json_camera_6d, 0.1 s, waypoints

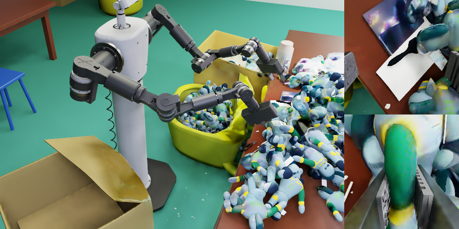R 466 61 1684, 61 64 47, 75 -28 -60, 17. L 603 -206 2022, 59 64 49, 50 18 -85, 80. Camera 1767, 0 -83 -56
{"right": {"position": [0.466, 0.061, 1.684], "rotation": [0.251, -0.717, 0.651, 0.749, -0.282, -0.599], "gripper": 0.017}, "left": {"position": [0.603, -0.206, 2.022], "rotation": [0.633, -0.743, 0.218, 0.503, 0.181, -0.845], "gripper": 0.080}}

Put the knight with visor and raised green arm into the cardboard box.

{"right": {"position": [0.466, 0.061, 1.684], "rotation": [0.244, -0.720, 0.649, 0.748, -0.286, -0.599], "gripper": 0.000}, "left": {"position": [0.603, -0.206, 2.022], "rotation": [0.637, -0.738, 0.221, 0.508, 0.186, -0.841], "gripper": 0.080}}
